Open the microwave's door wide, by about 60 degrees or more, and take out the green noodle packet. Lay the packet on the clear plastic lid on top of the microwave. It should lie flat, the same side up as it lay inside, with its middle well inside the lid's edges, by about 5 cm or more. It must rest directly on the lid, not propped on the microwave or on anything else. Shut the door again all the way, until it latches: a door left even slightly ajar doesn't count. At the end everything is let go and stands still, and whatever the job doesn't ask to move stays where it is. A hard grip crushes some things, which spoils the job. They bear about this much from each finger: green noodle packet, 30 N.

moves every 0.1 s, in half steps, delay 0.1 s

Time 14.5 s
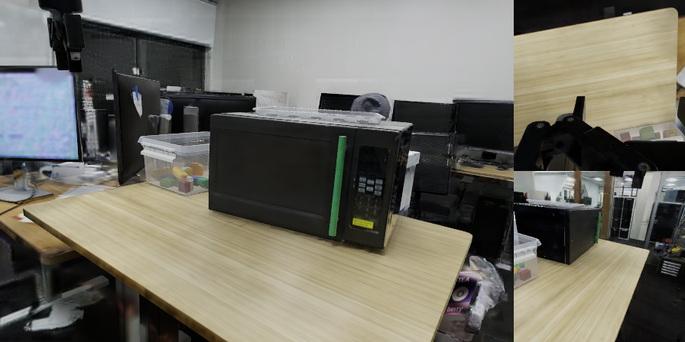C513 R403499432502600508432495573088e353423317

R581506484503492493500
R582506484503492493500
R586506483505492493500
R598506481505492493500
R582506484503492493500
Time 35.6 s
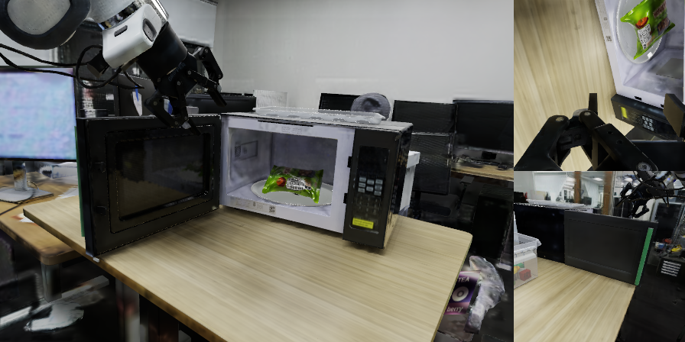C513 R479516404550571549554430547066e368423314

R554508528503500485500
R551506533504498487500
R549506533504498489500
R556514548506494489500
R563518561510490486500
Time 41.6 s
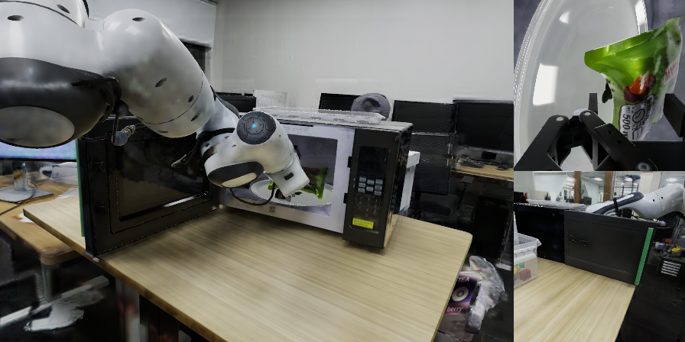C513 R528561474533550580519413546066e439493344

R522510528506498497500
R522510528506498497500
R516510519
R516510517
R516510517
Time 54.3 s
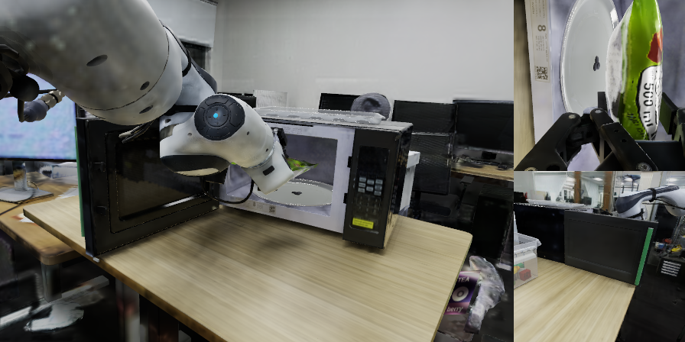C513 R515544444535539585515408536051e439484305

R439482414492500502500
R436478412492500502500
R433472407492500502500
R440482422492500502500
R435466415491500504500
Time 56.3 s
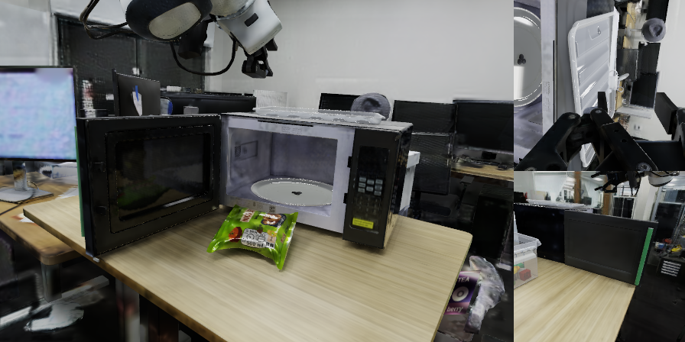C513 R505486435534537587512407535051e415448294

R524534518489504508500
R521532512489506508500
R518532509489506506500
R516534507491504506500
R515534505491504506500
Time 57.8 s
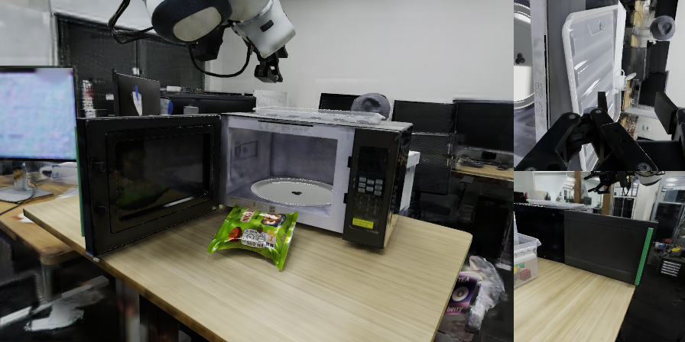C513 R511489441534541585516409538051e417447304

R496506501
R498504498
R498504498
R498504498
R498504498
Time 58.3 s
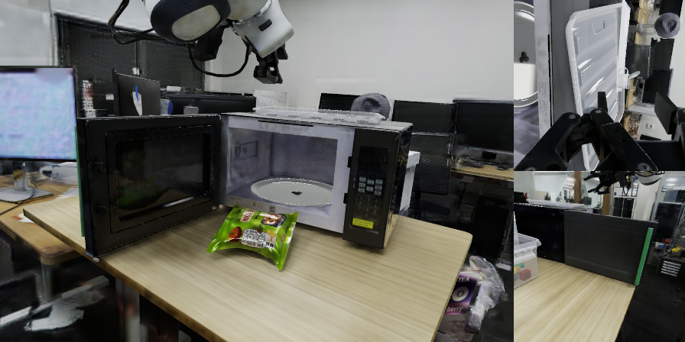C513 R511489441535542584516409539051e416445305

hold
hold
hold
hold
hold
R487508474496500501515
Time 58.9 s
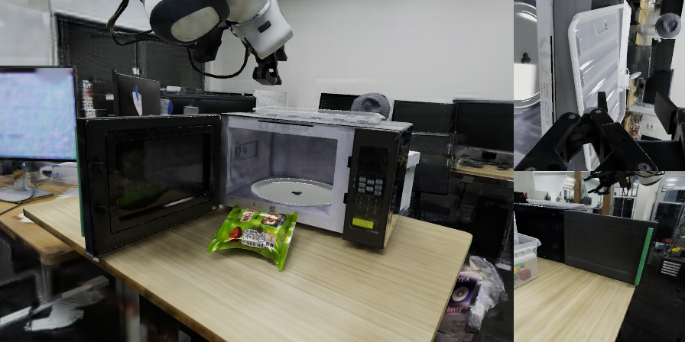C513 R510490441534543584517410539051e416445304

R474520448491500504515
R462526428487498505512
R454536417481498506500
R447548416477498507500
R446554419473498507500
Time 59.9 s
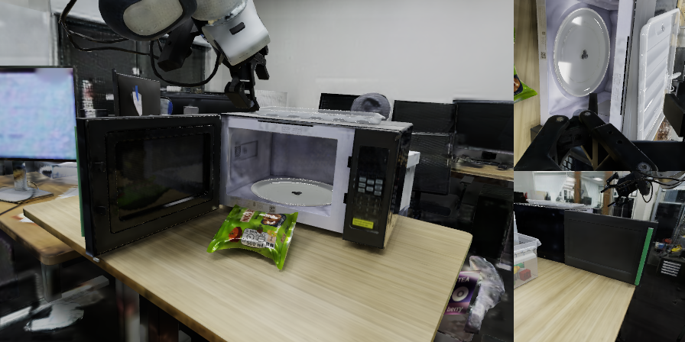C513 R499504419531558575523419554066e402438294

R465582446471500510500
R474562458477500508500
R479554467479498506500
R483548473481498506500
R485544476481498506500
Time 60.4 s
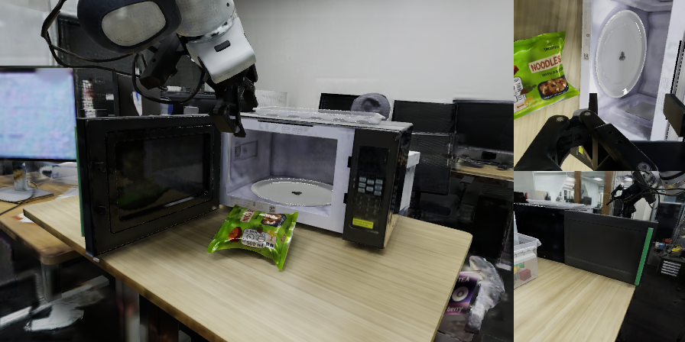C513 R494516411528568568527427562066e397434296

R489542476483498505500
R492538477485500505500
R494532479486500503500
R495530483486498503500
R495526485488498502500
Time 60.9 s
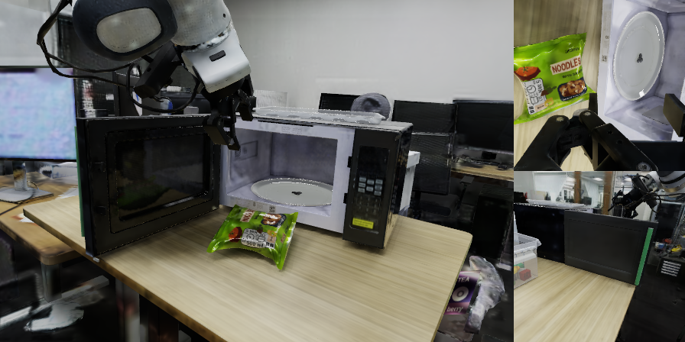C513 R492522409526572564528431567066e396433299

R495526485489498504500
R495524487489498504500
R496520491491498504500
R499514494492498502500
R497510496494498501500
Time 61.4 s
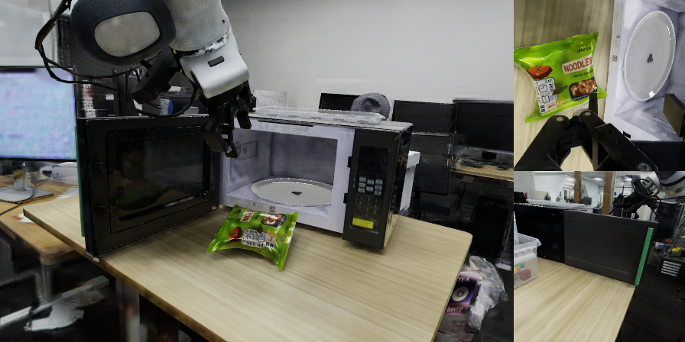C513 R492525407525575561529433569066e395433300

R498508498494498501500
R498506498494498501500
R500506498494498501500
R500506498
hold
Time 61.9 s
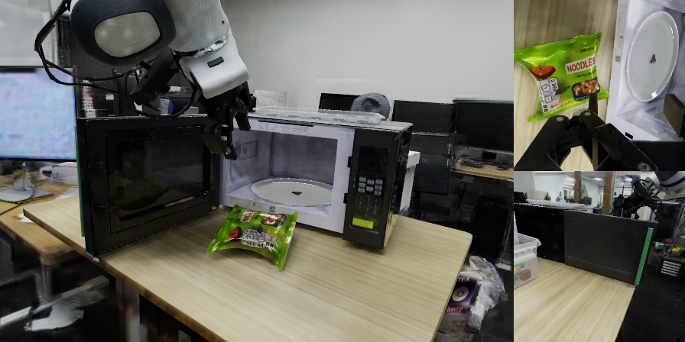C513 R491526406525576560529435570066e395432300

hold
R503496504
R505494503
R505494503
R504496501
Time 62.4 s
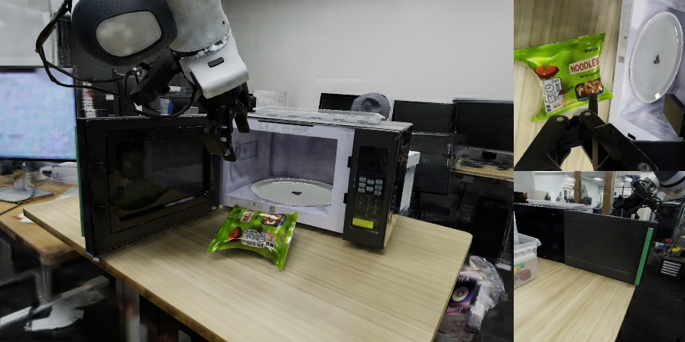C513 R491527406525577559529436571066e395432301

hold
hold
hold
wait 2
R513508524494502503460
R530516549489504506460
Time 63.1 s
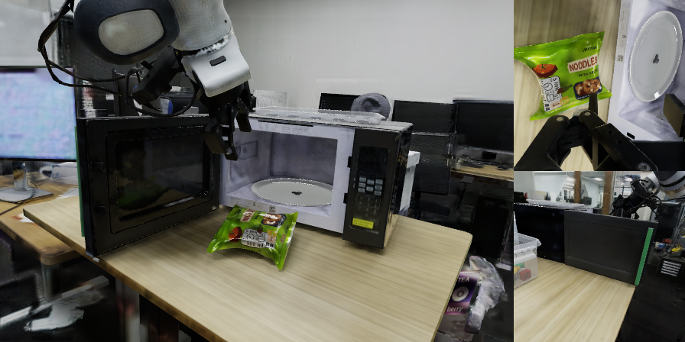C513 R492526406524577559529436571064e396432302

R544522569483504507460
R540514561485504505460
R542514561482504503460
R545522556478506504468
R550534560477506507478
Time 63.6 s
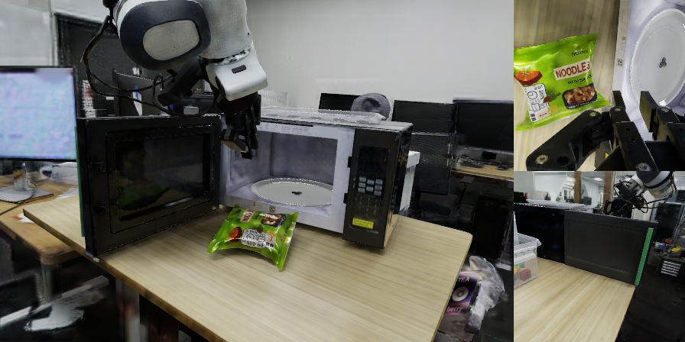C513 R497531417521583552533444576018e402433316

R540528551483504505487
R538540552483504509500
R538556552484504511500
R544572557482504514500
R535566552488502512500
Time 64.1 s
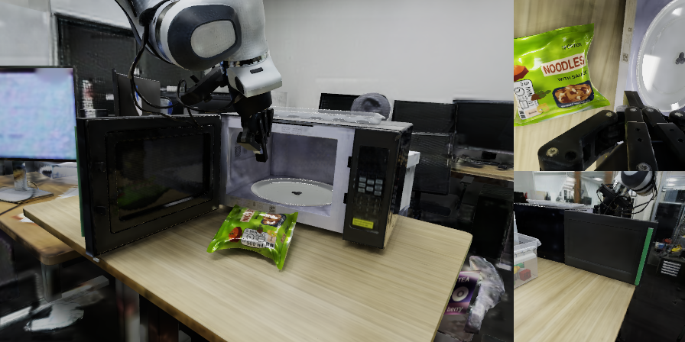C513 R503537426520590538537457582000e408438328

R530578549486500513500
R526582540484500513500
R523582534482500514500
R518570531486500511500
R515560528490500510500
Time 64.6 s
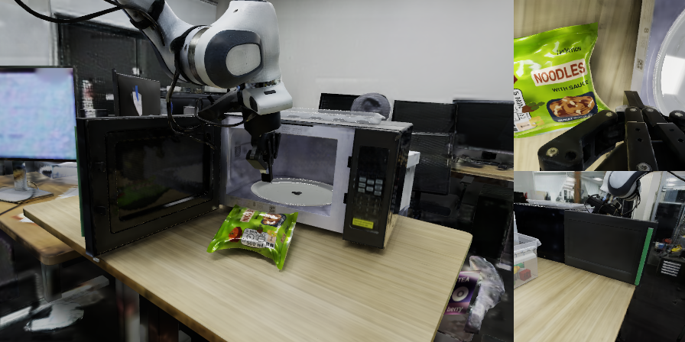C513 R507550431514595526540470587000e417447337

R512552522493500507500
R511546516495500507500e536544509
R509540515e533540504
R507536513499500504500
R503532516
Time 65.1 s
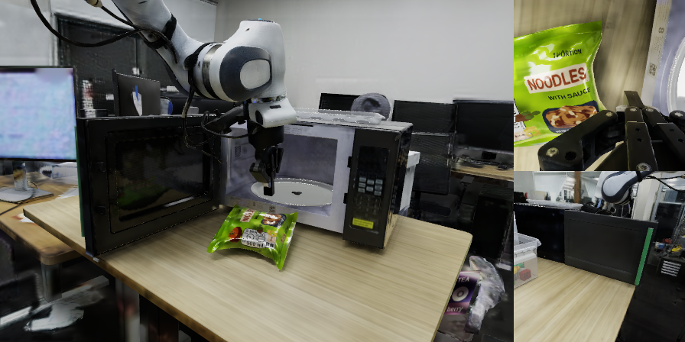C513 R508557432512597520541477588000e422453341

R499530518501500506500
R499528518499500506500
R499526518
R501520516
R501516514
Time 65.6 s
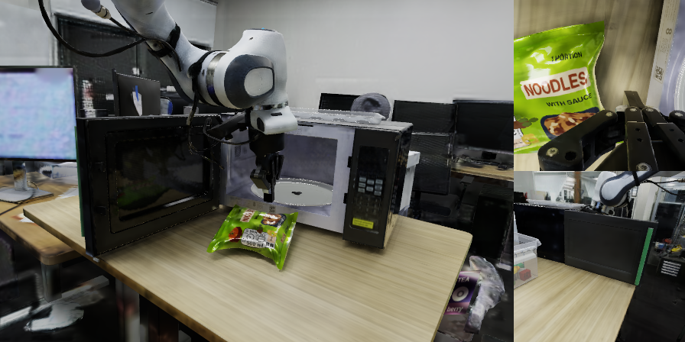C513 R508561433510598518541480589000e424455341

R502514512
R502512510
R500512510
R500510510
R500510510
R500506508
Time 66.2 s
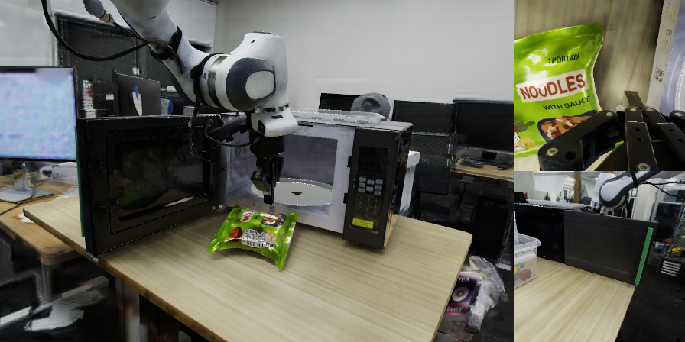C513 R509562434510598518542480589000e425457342

R501504506
hold
hold
R498496500
R496496501
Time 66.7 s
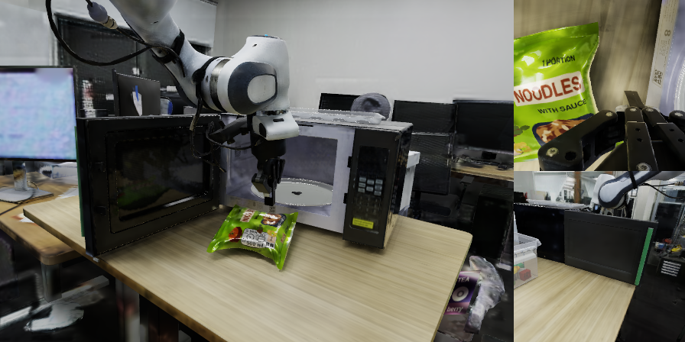C513 R509563435509598519542479588000e425458342

R496498499
hold
hold
R499500496
R499498496
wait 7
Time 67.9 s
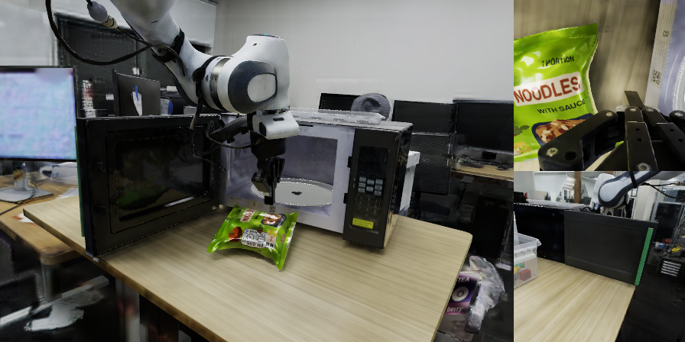C513 R509563435509598519542479588000e426458342

R502520498
R506540497
R517548491
R528550486
R539538482
R548526483e528536486
R555516479e527536483
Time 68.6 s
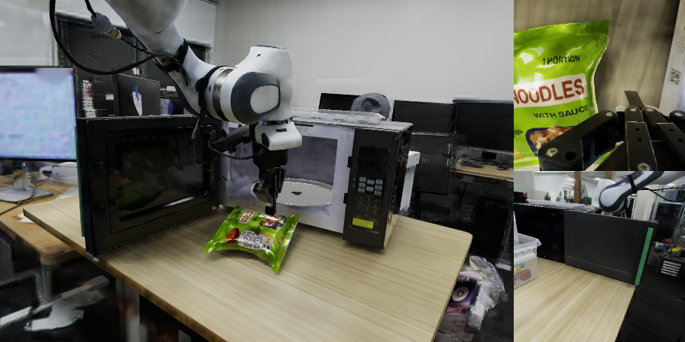C513 R510568431508598517541481589000e428460341

R557512477
R557508471
R557508467
R553508457
R549508448
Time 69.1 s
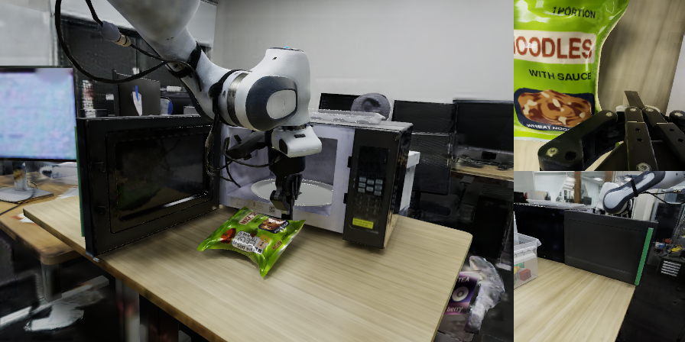C513 R519569424509598518542480589000e431463337

R539508439
R532506435
R517506431
R503506430
R482506428
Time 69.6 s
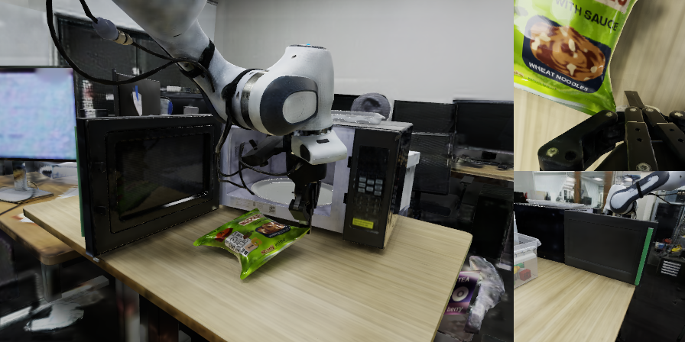C513 R527569410510598517542480589000e432464331

R470504426e483464442
R456500429e475452442
R448496429
R436496433
R429496436
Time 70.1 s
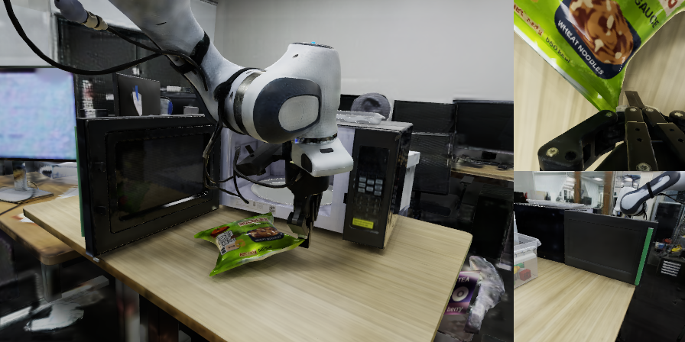C513 R523570397507598519542480588000e430459321

R418498445
R413498452
R407498461
R402496468
R401496480
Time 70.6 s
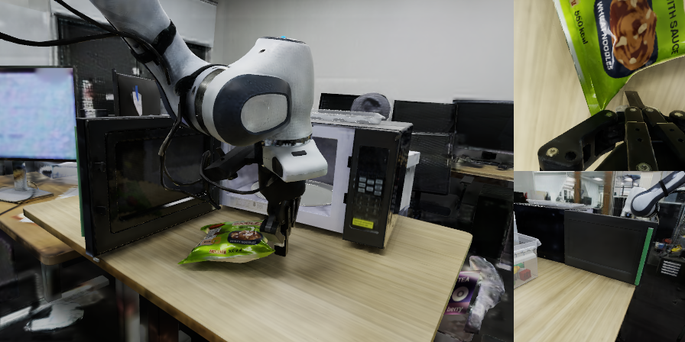C513 R511571389508598519540480589000e423451315

R400494489
R425494492
R433494499502508498500e458462502
R442494503502508498500
R452496505502508498500
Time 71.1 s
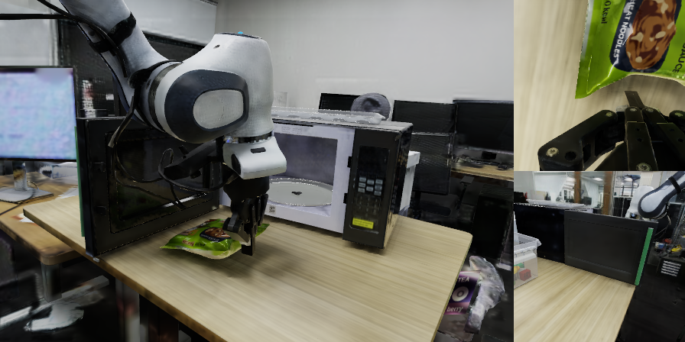C513 R497570388507598518539480590000e416443314

R459498508502508498500
R465498509502508498500
R471498510502508498500
R475498507502508498500
R479498506504508497500
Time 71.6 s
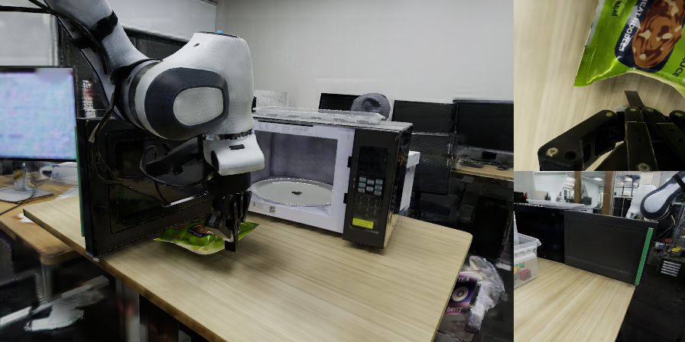C513 R490570390507598518539481590000e413441315

R481498508504508497500
R481498510504508497500
R481498510504508497500
R487498507504508497500
R491498504502508498500
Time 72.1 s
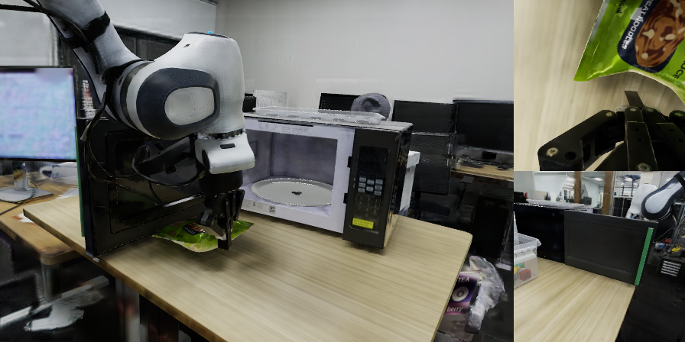C513 R487570392507598518539480590000e412440316

R494498501502508498500
R496498503502508498500
R496498503504508499500
R498498502504508499500
R498498502502506500500
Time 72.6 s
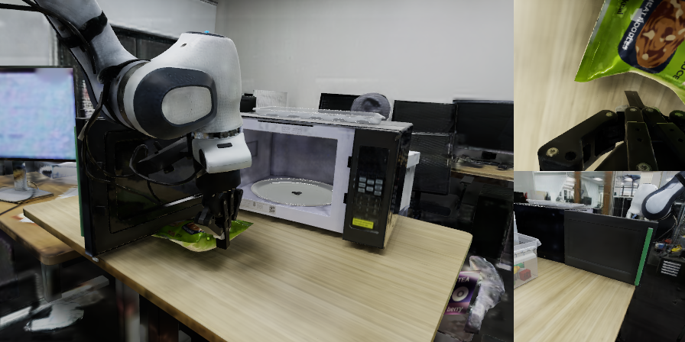C513 R487570392508598518540480590000e411439316

hold
hold
hold
hold
hold
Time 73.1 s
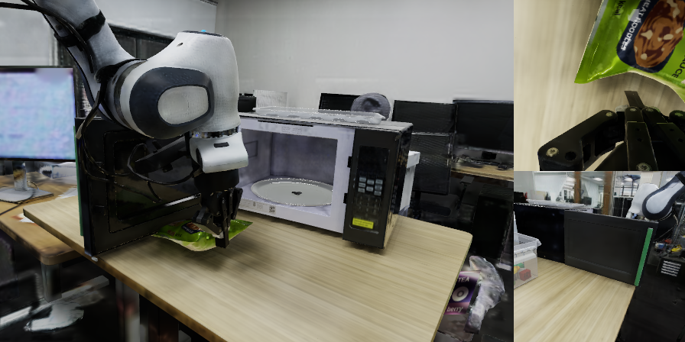C513 R486570392509598519542479588000e410439316

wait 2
R515484485506490497500
R529466470509482494500
R539454460515468493540
R543448457519460494540
R538454466520452496540
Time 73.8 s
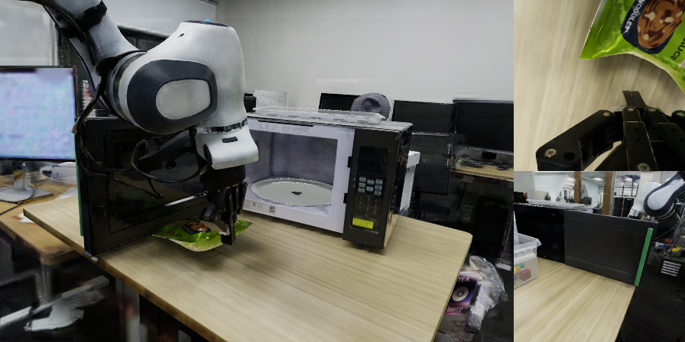C513 R490565389510597523534475591008e409438313

R531462480522448500540
R529468494525446501540
R531468504527446503540
R530470508529446505539
R531470510531448504529
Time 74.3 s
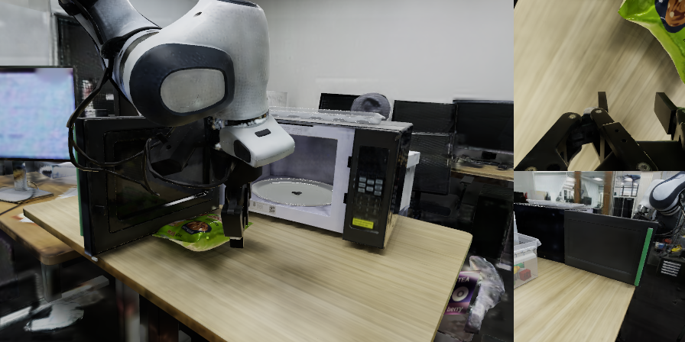C513 R494560383504594533506467594055e410442300

R525474514536450505520
R521478514538450507511
R515482515541452510500
R514484518541452512500
R510486519541454514500
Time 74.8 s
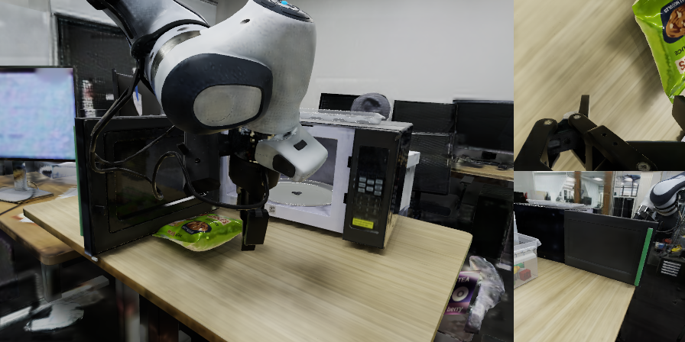C513 R496559384489589545481454587080e417454288

R508488519543456514500
R506490521544456516500
R505494524542458518500
R503496526540460519500
R505498526538464517500
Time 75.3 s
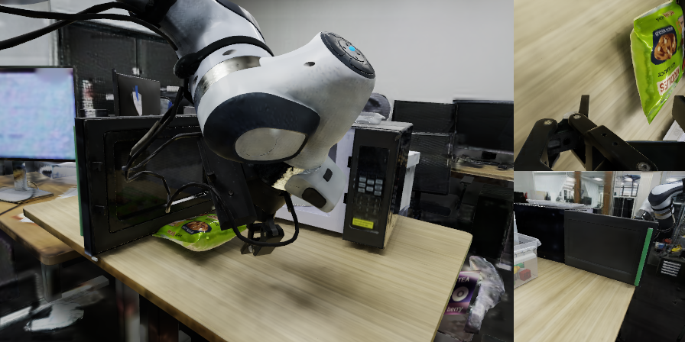C513 R493560386467577555466436569080e424469281

R508500519533470514500
R511502514529476513500
R510502508525478512500
R509502506522480510500
R509504504520480510500
